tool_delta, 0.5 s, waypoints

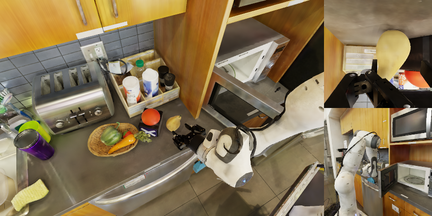R 82 698 394, -48 43 76, -84 1 -54, 66. Camera 769, 0 81 59, 100 0 0

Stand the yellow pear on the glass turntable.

R530504550497498503520
